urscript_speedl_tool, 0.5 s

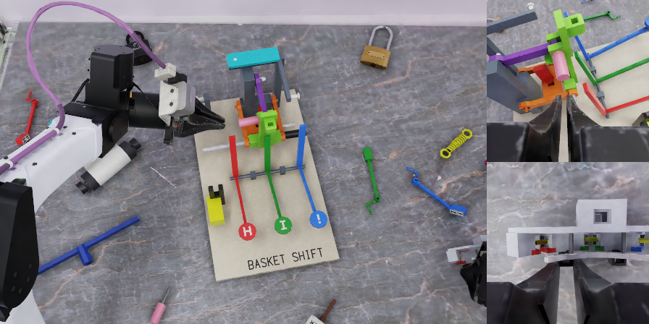R 381 819 178, -11 72 69, 99 10 5, 13. L -50 706 406, 98 21 4, 0 21 -98, 4. Camera 868, -1 91 42, 100 1 0

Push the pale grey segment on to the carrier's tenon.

speedl(in_tool([0.000, 0.001, 0.000, -0.01, -0.01, 0.00]), a=5) # right
rq_move(255) # right
speedl(in_tool([0.000, 0.000, 0.000, 0.00, 0.00, 0.00]), a=5) # left
rq_move(246) # left
